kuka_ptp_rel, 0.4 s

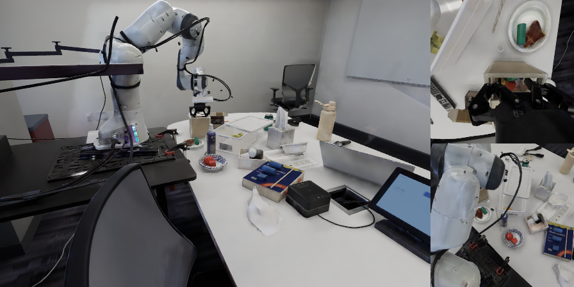R joints 17 51 22 -106 -35 150 -14, 465 402 117, 0 0 -100, -97 25 0, 67. Camera -42 -1002 580, 37 84 -39, 92 -40 0

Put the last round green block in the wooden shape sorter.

PTP_REL {A1 -3.53, A2 -6.53, A3 4.07, A4 -3.90, A5 1.70, A6 -3.32, A7 -0.08}
GRIP(67.2)
